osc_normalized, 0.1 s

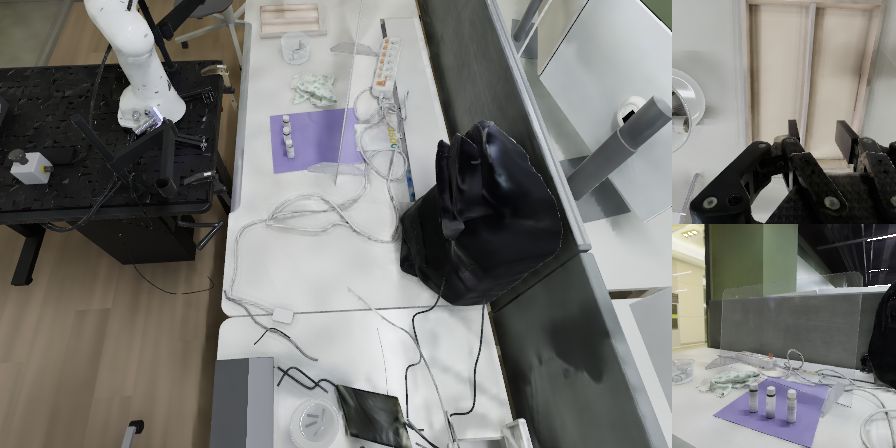R 432 533 142, -1 0 -100, -5 100 0, 40. Camera 522 -1002 1092, 3 46 -89, 100 -6 1

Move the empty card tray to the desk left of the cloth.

[0.000, 0.000, 0.000, 0.000, 0.000, 0.000, 0.09]
